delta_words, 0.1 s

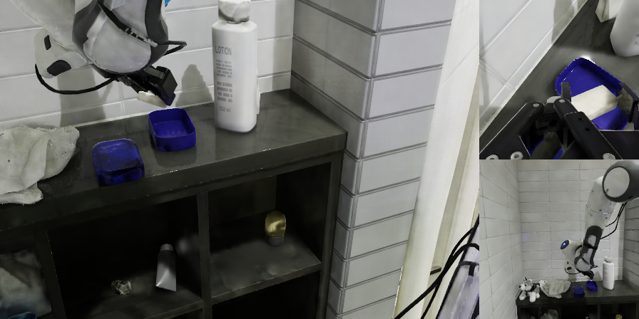R -134 355 807, 32 75 58, 84 6 -53, 50. Camera 441, 0 51 86, 100 0 0

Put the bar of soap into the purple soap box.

R right 11 down 7 near 2 tipnear 1 cw 4 tipright 2 close 41
